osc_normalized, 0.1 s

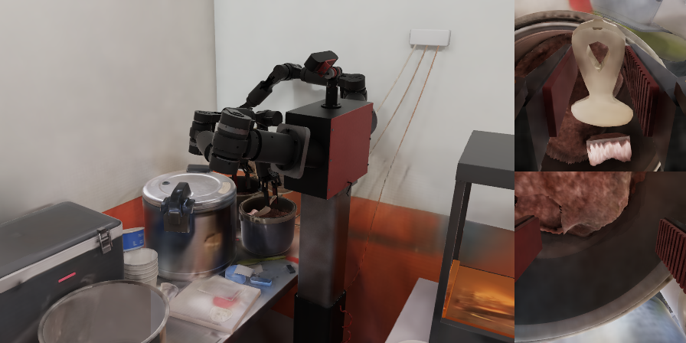R 521 -267 199, -22 14 -97, -97 5 23, 74. L 230 -95 260, -14 -2 -99, 34 94 -7, 33. Camera -763 1386 1045, 55 -76 -34, -81 -59 0

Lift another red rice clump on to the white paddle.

[0.000, -0.002, -0.015, -0.004, 0.012, -0.011, -0.75, -0.005, 0.002, 0.010, 0.000, 0.000, 0.000, 1.00]
